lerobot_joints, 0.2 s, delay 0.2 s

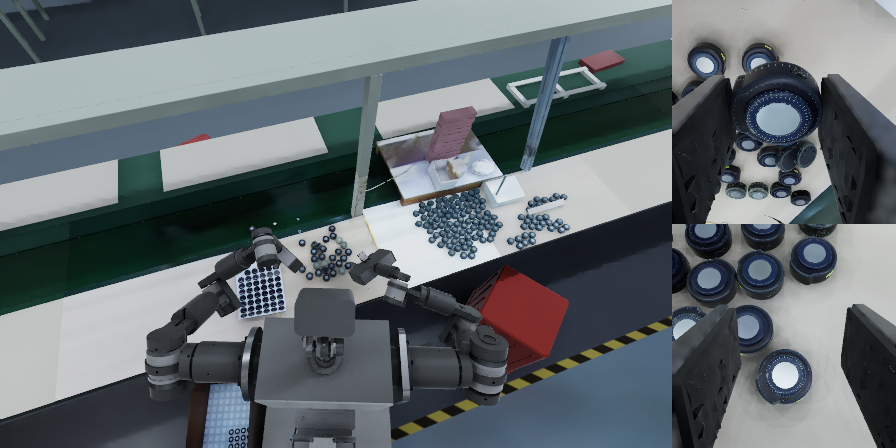R joints 135 -79 21 104 23 -75 -143, 434 -103 59, 50 40 -76, 63 -77 1, 37. L joints -130 -94 146 -108 -31 117 149, 402 153 121, 18 -16 -97, 67 74 0, 30. Camera -134 -15 1278, 52 0 -86, 2 -100 1
{"right_j1.pos": 134.6, "right_j2.pos": -78.9, "right_j3.pos": 21.4, "right_j4.pos": 103.8, "right_j5.pos": 23.1, "right_j6.pos": -75.0, "right_j7.pos": -142.8, "right_grip.pos": 43, "left_j1.pos": -130.2, "left_j2.pos": -93.8, "left_j3.pos": 146.4, "left_j4.pos": -108.2, "left_j5.pos": -31.2, "left_j6.pos": 116.6, "left_j7.pos": 149.2, "left_grip.pos": 34}

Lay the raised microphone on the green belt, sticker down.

{"right_j1.pos": 134.6, "right_j2.pos": -78.9, "right_j3.pos": 21.4, "right_j4.pos": 103.8, "right_j5.pos": 23.1, "right_j6.pos": -75.0, "right_j7.pos": -142.8, "right_grip.pos": 42, "left_j1.pos": -133.1, "left_j2.pos": -85.6, "left_j3.pos": 143.7, "left_j4.pos": -93.0, "left_j5.pos": -33.6, "left_j6.pos": 103.6, "left_j7.pos": 151.1, "left_grip.pos": 21}
